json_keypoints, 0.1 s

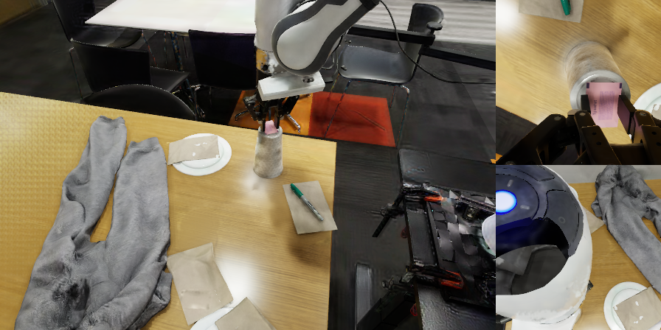R 563 -170 162, 0 0 -100, 86 50 0, 34. Camera 472 428 646, 17 -67 -73, -97 -24 -1
{"arm": {"points": [563.2, -170.3, 282.3, 539.6, -183.5, 162.3, 586.5, -156.2, 162.3]}}

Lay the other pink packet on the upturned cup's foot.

{"arm": {"points": [561.3, -170.1, 283.3, 530.3, -187.5, 163.3, 591.6, -151.8, 163.3]}}
